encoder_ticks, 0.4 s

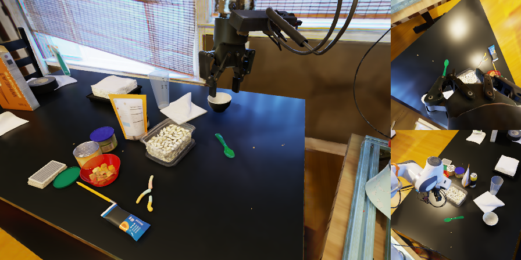R joints -2 -15 10 -145 13 131 23, 431 84 287, 0 13 -99, 41 91 12, 66. Camera 201 499 515, 50 -63 -59, -80 -60 -5
2024,1880,2160,397,2199,3536,2311,66

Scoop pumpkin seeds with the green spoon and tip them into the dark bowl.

1960,2176,2098,569,2165,3538,2285,55
